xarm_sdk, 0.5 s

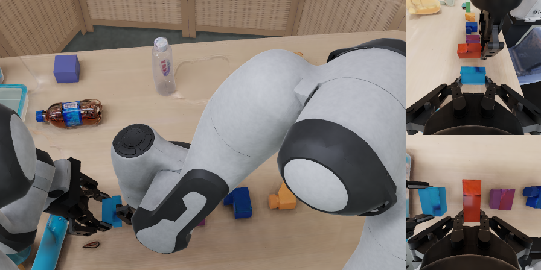R 287 90 58, -1 -1 -100, 0 -100 1, 34. L 322 192 60, -2 -63 -77, -100 3 1, 54. Camera -152 37 1078, 53 -7 -84, -13 -99 0
right.set_servo_cartesian([287.3, 90.3, 57.8, 179.5, 0.8, 0.2])
right.set_gripper_position(343)
left.set_servo_cartesian([322.1, 192.0, 59.9, 179.5, -39.2, -91.3])
left.set_gripper_position(545)

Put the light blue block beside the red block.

right.set_servo_cartesian([288.2, 97.5, 40.5, 179.9, -0.1, -0.3])
right.set_gripper_position(4)
left.set_servo_cartesian([325.9, 196.4, 37.2, 179.8, -40.2, -90.5])
left.set_gripper_position(143)
